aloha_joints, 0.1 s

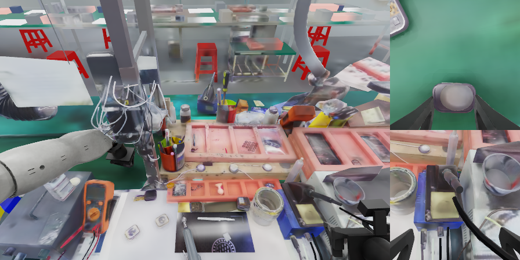R joints 41 -36 -14 149 -51 -51 -35, 359 -317 218, 79 -8 -61, 0 -99 13, 89. L joints 72 50 -97 -68 106 54 -16, 693 366 32, 16 -6 -99, -15 -99 3, 42. Torso joints -326. Base. Camera 158 60 719, 74 1 -67, 1 -100 0
[1.251, 0.865, -1.701, -1.181, 1.851, 0.947, -0.280, 0.47, 0.708, -0.623, -0.236, 2.595, -0.896, -0.895, -0.619, 0.99, -0.326, 0.000, 0.000, 0.000]

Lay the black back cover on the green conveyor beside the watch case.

[1.318, 0.760, -1.873, -1.018, 1.865, 0.948, -0.164, 0.38, 0.728, -0.637, -0.214, 2.569, -0.865, -0.852, -0.607, 0.99, -0.307, 0.000, 0.000, 0.000]
